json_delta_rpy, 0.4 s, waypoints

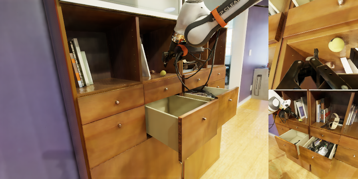R 646 78 425, 62 -13 -78, 18 98 -2, 62. Camera -10 614 474, 90 -39 -22, -41 -91 -8

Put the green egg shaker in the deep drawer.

{"arm": {"position": {"x": 15.0, "y": 15.1, "z": -3.6}, "rotation": {"roll": 0.4, "pitch": -2.8, "yaw": -3.0}}}
